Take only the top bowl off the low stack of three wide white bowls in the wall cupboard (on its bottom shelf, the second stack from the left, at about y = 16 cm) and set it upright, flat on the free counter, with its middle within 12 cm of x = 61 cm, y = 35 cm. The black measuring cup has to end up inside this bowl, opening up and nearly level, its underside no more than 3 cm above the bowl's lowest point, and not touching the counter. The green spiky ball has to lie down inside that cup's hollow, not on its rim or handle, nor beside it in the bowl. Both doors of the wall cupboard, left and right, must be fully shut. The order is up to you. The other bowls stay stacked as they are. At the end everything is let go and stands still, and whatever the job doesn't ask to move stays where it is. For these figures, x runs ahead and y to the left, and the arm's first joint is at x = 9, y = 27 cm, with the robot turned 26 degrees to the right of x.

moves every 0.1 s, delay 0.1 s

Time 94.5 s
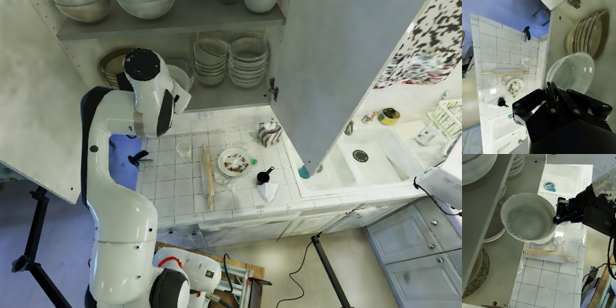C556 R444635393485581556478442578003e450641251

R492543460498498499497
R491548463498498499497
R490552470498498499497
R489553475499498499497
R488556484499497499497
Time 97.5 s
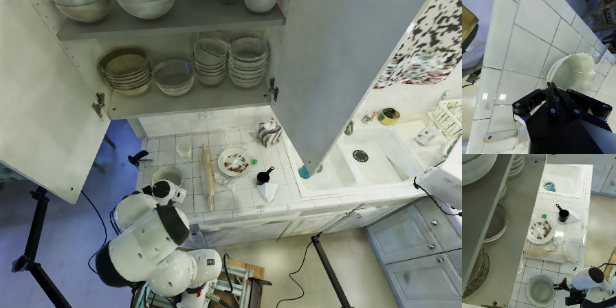C556 R418777373485592537457460581003e449638279

R499500499499499500519
R499501497500499500510
hold
hold
hold
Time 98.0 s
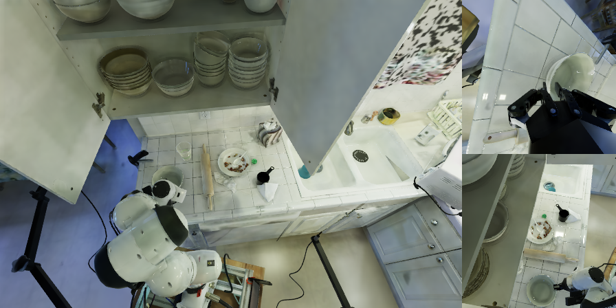C556 R418777373485592537457460581024e448638278

hold
R502488496
R505475491
R524471496498502499500
R539477505497504499500
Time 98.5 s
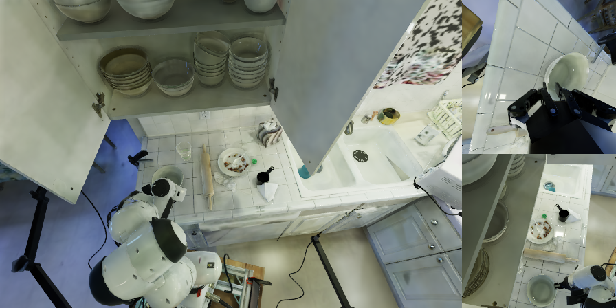C556 R420770372485592537457460581024e448638270

R553491522496505499510
R556497529496504500510
R558501531496504500514
R558499531496505500506
R556498530496505500510
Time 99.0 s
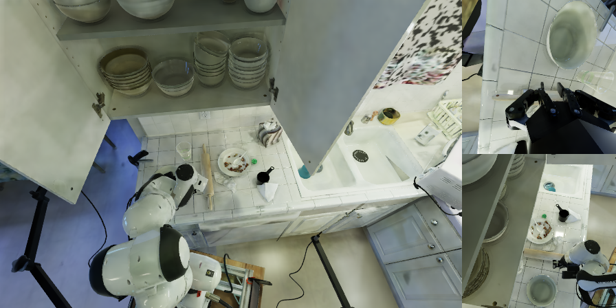C556 R449766383490594532465466587037e450638271

R556499530496505499506
R557500531496505500508
R556501531496505500500
R556501530496505500506
R556501530496505499500
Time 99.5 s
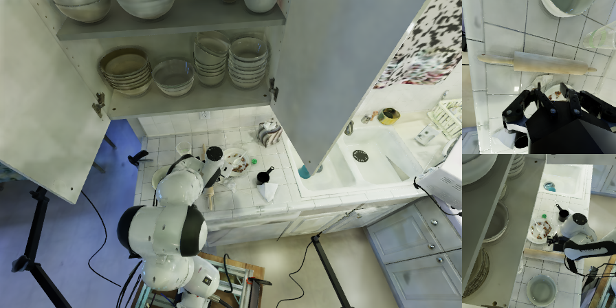C556 R480766398493596526474473593049e459639289

R556502531496505499500
R557503531496505500500
R557504531495505500500
R557503531496505500500
R556503532496505499500
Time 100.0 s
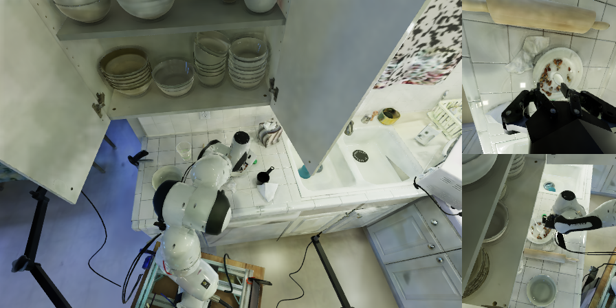C556 R512768413497598520484480597052e475646306

R556503531496505500500
R547503527496504500500
R537501522497503500500
R516500511
R503499504
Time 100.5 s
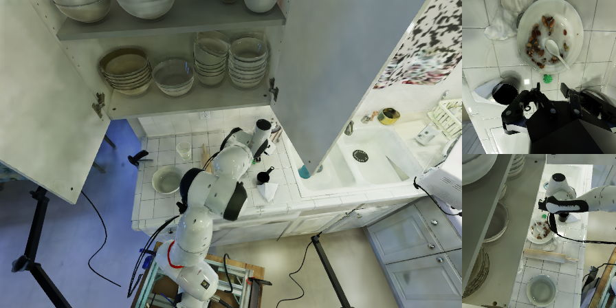C556 R537770426499599514492486599052e487657319

R496499501
R498499501
hold
hold
R499506501
R500512502
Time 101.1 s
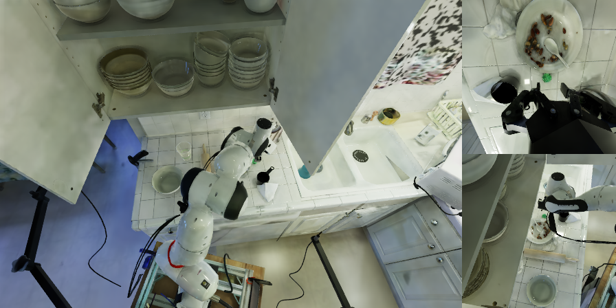C556 R537770426499599514491486599052e487658321

R501523504
R502530506
R502530506
R502525505
R501518504
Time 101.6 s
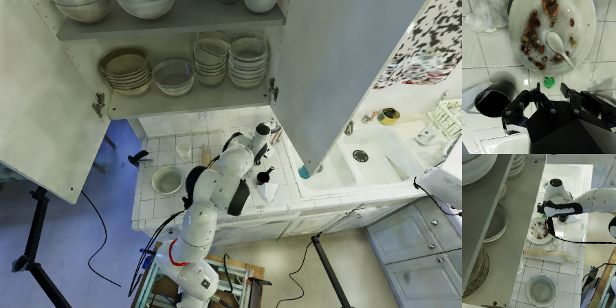C556 R537783428499599514492486599052e490663325

R500516504
R500512504
R500509503
R500503502
hold
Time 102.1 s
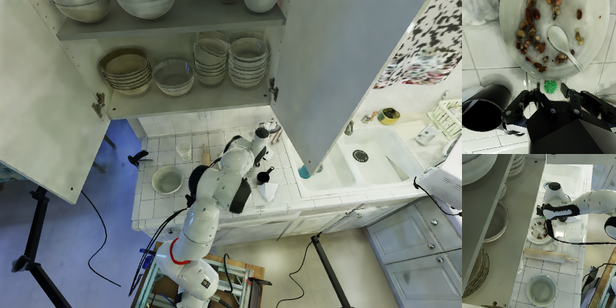C556 R537789429499599514491486599052e491666328

R501500501500500500460
R501501501500500500460
R500501501500500500460
R499500500500499500460
R500500500500500500469
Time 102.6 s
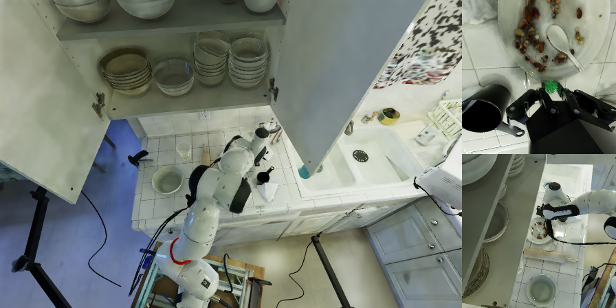C556 R537790430499599514491486599029e491667328

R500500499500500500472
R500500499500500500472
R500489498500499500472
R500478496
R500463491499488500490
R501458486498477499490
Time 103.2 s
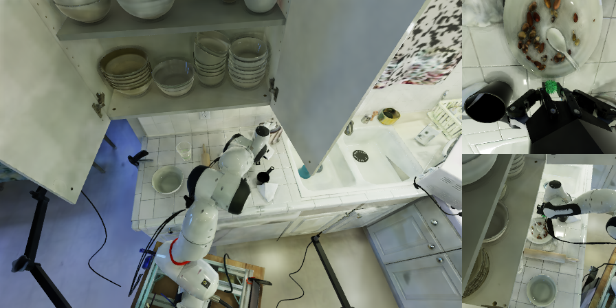C556 R537783428499599514487486598028e490664326

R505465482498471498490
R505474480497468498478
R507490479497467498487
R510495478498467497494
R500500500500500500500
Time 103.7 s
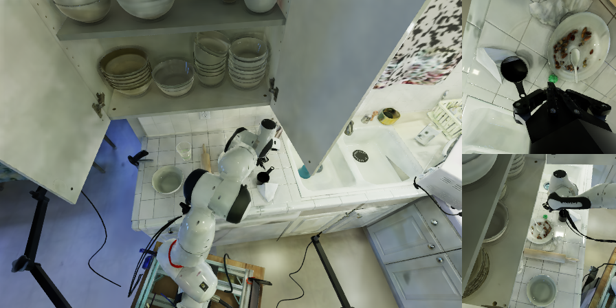C556 R540770418497600507434492575000e490657318

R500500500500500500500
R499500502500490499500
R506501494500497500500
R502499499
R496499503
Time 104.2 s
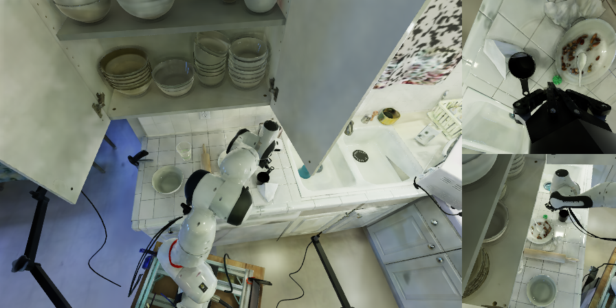C556 R542770417497600507430493571000e491657317

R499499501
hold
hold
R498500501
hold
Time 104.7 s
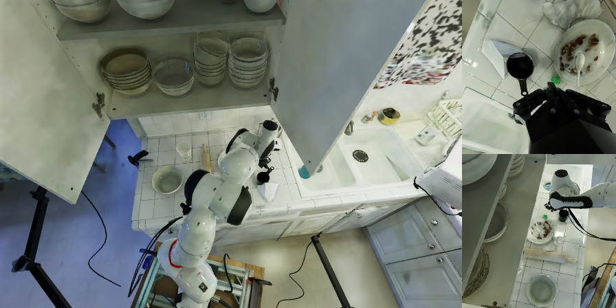C556 R541770417497600507430493571000e490656317

hold
hold
R499502503500507500514
R497504506500514501508
R494509510501523502523
R494511513502530502514
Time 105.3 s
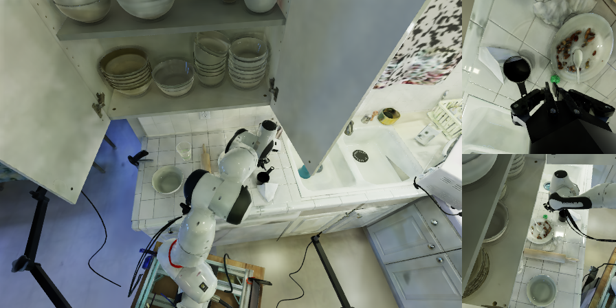C556 R540771419497600508442492581010e490657318

R494512513502532502531
R493511513502532502522
R495509511502526502524
R496508508502521501516
R499505504501511501508
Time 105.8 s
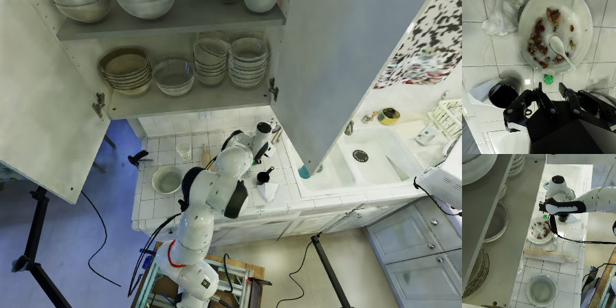C556 R537776425498599513494487599048e487659322

R500502501
hold
hold
hold
hold
hold
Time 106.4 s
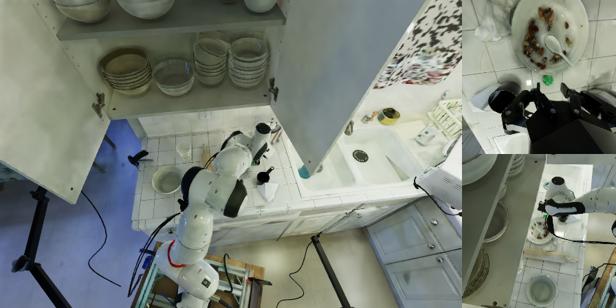C556 R537777425499599514500486599052e487659323

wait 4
R500506501
R500511502
R500520504
R500524505
R500522504
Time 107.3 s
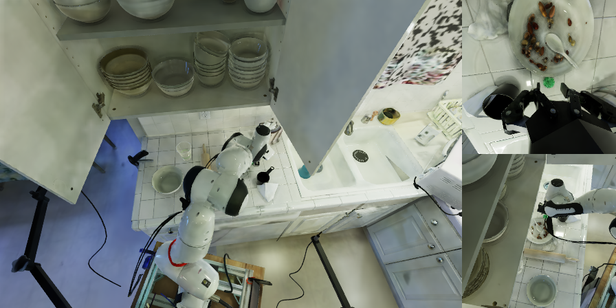C556 R536783426498599513500487599052e488662325

R501517503
R500511502
R500509502
R500505502
hold
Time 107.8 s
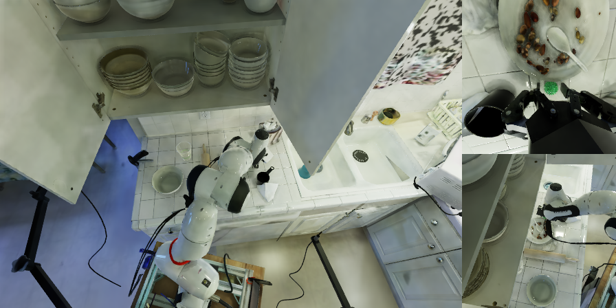C556 R536790427498599513500487599052e490666328

R500499501500500500460
R499500500500500500460
R500500500500500500460
R500500500500500500460
R500500500500500500469
